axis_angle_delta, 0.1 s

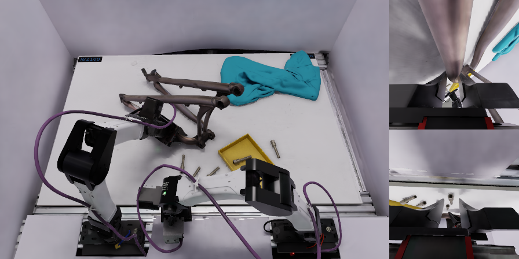R 111 100 27, 18 1 -98, -5 100 1, 42. L 337 91 30, 35 -43 -83, 66 -52 55, 30. Camera -176 24 953, 51 1 -86, 0 -100 -2

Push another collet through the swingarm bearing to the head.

right position: 0.0 -0.3 -1.1; rotation: -0.96 0.03 -0.28 0.8; gripper: 4.2
left position: 0.0 0.0 0.0; gripper: 0.0
